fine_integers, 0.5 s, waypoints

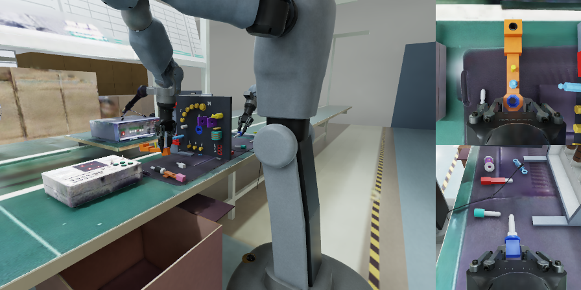R 384 -330 55, -1 61 -79, 100 2 0, 24. L 422 203 72, 11 0 -99, 3 -100 0, 34. Camera -273 801 309, 57 -79 -24, -81 -59 0
38365,-32971,5505,-18255,-18614,-6249,2376,42185,20269,7194,31344,457,1681,3390

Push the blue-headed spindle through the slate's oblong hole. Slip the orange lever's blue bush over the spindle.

38169,-31595,6005,-18263,-18573,-6259,0,41738,19993,7271,30932,308,1724,0
